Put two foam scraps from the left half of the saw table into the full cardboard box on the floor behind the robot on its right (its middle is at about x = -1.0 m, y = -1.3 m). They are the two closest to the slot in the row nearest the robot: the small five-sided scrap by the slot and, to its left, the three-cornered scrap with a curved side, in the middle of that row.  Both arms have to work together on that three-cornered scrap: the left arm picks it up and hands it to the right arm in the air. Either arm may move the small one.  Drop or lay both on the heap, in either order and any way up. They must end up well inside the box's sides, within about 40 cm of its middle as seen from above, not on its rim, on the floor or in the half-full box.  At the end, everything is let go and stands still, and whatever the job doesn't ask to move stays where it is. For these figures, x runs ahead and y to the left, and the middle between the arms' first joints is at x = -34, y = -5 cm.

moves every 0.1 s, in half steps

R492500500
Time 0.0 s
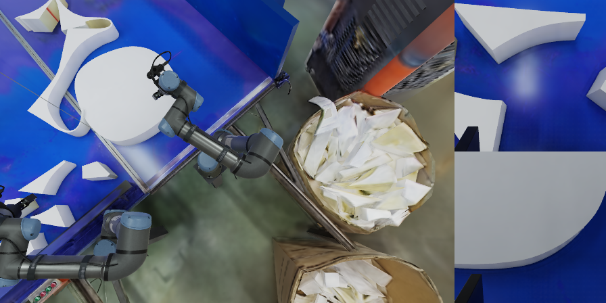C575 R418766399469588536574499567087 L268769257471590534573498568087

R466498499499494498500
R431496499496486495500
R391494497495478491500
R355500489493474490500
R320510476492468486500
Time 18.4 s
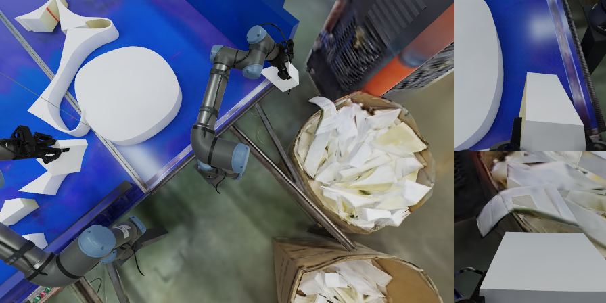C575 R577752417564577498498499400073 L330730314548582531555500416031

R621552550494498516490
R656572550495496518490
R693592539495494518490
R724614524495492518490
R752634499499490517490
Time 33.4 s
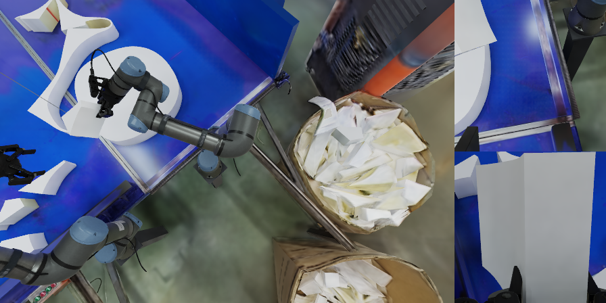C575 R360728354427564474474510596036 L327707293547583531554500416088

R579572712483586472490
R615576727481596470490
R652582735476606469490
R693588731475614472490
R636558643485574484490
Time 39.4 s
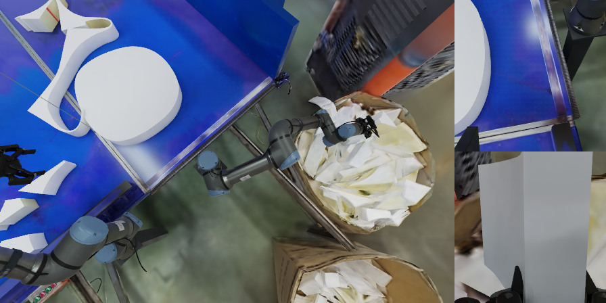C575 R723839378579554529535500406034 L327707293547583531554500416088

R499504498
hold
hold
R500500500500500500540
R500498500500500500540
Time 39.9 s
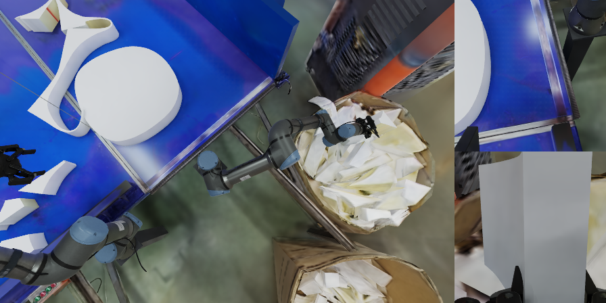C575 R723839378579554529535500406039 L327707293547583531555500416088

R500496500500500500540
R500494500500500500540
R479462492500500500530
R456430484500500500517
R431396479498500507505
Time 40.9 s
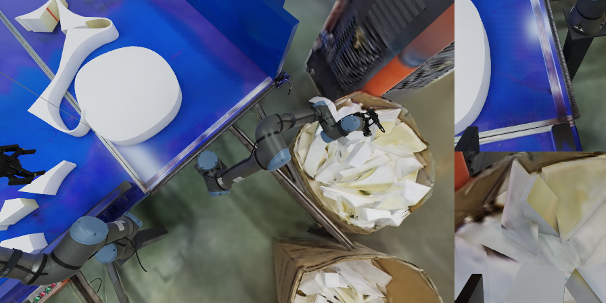C575 R699810371568569525535500406087 L327707293547583531555500416088

R413392480494500521500
R413390480494500521500
R445430489495500512500
R477464499
R501492502
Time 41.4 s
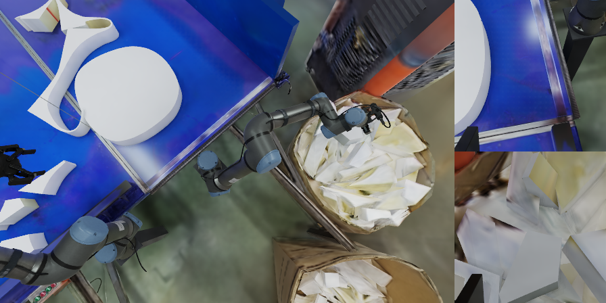C575 R687794368560577522534500406087 L327707293547583531555500416088

R499494502
R499496502
R499496502
R500496500
R500496500
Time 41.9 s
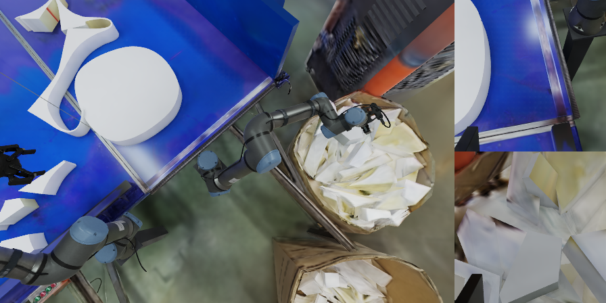C575 R686794368560577522535500406087 L327707293547583531555500416088

hold
hold
hold
hold
hold
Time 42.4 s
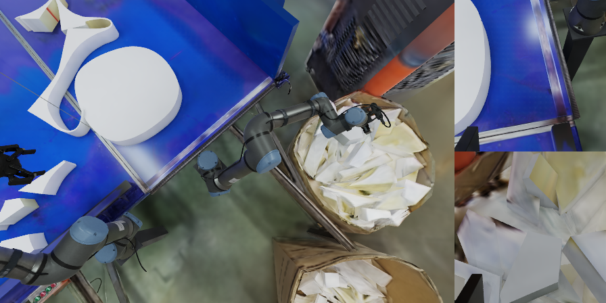C575 R687794368560577522535500406087 L327707293547583531555500416088

hold
hold
hold
hold
hold
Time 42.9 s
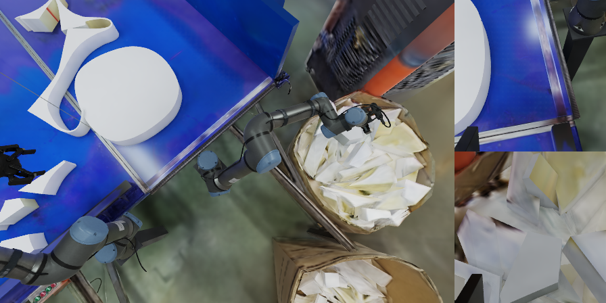C575 R687794368560577522535500406087 L327707293547583531555500416088

done
